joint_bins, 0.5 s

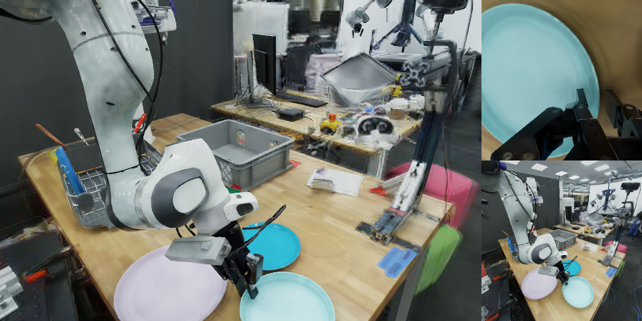R joints 19 44 -33 -136 -26 186 -2, 485 -165 22, 14 -34 -93, -36 86 -37, 26. Camera 238 -531 540, 50 75 -43, 81 -58 -5

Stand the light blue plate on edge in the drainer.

130 128 127 128 128 127 127 0
